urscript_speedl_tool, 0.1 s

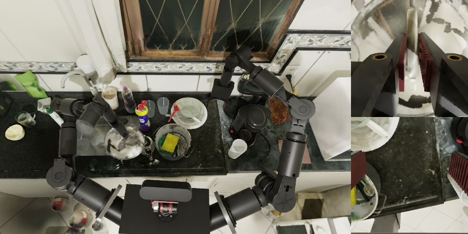R 250 991 609, 1 100 -1, 97 -1 -23, 84. L -246 1017 442, 6 100 6, 72 0 -70, 12. Camera 1432, 2 88 48, 100 -2 0

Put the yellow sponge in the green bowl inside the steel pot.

speedl(in_tool([-0.007, 0.011, 0.009, 0.00, 0.00, 0.00]), a=5) # right
rq_move(1) # right
speedl(in_tool([0.000, 0.000, 0.000, 0.00, 0.00, 0.00]), a=5) # left
rq_move(255) # left
